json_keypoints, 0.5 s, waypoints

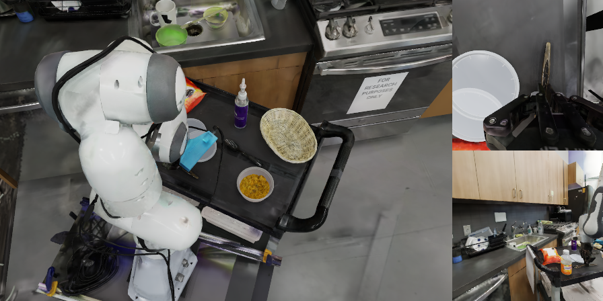R 283 49 19, -3 0 -100, -93 37 2, 11. Camera -230 -234 1078, 49 12 -86, 24 -97 0
{"arm": {"points": [286.0, 49.5, 139.4, 297.2, 43.7, 19.0, 268.7, 55.1, 19.7]}}

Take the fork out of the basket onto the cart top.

{"arm": {"points": [286.5, 49.2, 139.0, 307.3, 40.6, 19.0, 265.6, 57.3, 19.0]}}
